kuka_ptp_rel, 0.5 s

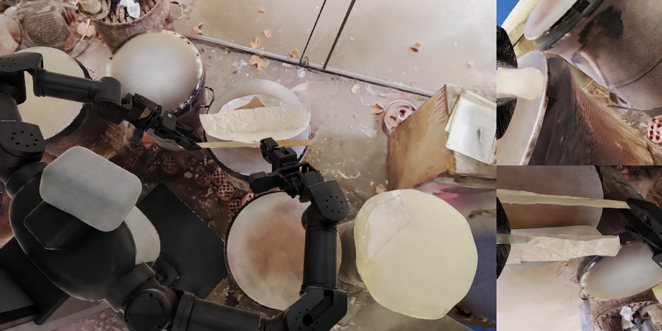R joints 87 -120 -77 -94 -7 -30 34, 492 -104 246, 20 73 -65, 50 50 71, 9. L joints -42 71 -73 -116 -94 -20 8, 374 92 95, 28 -77 -58, 63 60 -49, 27. Camera 218 -292 1262, 18 17 -97, 68 -73 0

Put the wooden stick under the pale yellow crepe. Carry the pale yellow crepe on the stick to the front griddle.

R: PTP_REL {A1 -0.10, A2 -0.28, A3 -0.08, A4 0.23, A5 -0.21, A6 0.05, A7 0.17}
R: GRIP(0.0)
L: PTP_REL {A1 0.79, A2 -0.39, A3 -0.47, A4 -0.53, A5 -0.54, A6 0.86, A7 -0.95}
L: GRIP(0.0)
